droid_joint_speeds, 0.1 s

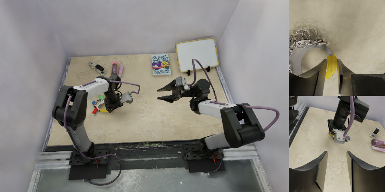R joints 13 82 29 67 -77 -1, 252 -76 228, 0 100 5, 97 -1 25, 36. L joints -22 105 67 -53 6 54, 273 209 33, -8 -7 -99, -97 -23 9, 19. Camera -149 13 879, 52 -2 -86, -4 -100 -1

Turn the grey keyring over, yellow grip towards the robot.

[0.00, 0.00, 0.00, 0.00, 0.00, 0.00, 0.58, -0.05, 0.03, -0.08, 0.10, 0.00, -0.05, 1.00]
